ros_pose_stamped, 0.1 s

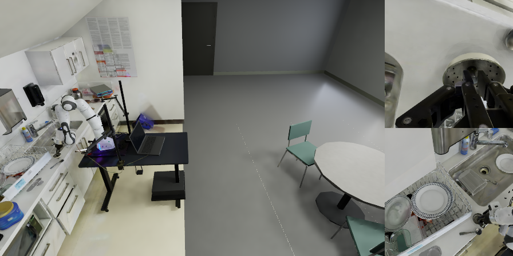R 443 155 57, 38 13 -92, -34 94 -1, 14. Camera -948 1936 1553, -5 -83 -56, -100 6 0
pose: {position: {x: 0.4433, y: 0.1553, z: 0.0574}, orientation: {x: -0.168, y: 0.964, z: 0.030, w: 0.203}}
gripper: {position: 0.0145}

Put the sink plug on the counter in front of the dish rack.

pose: {position: {x: 0.4403, y: 0.1577, z: 0.0592}, orientation: {x: -0.167, y: 0.962, z: 0.034, w: 0.214}}
gripper: {position: 0.0000}
